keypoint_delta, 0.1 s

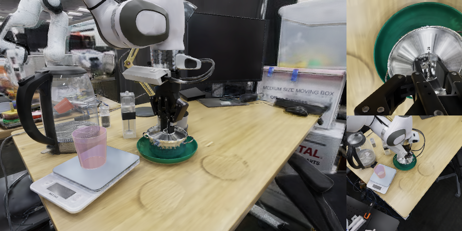R -12 213 512, 2 100 0, -71 1 70, 27. Camera 290, 1 32 95, 100 -3 0

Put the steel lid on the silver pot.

R500496501497500503503499497
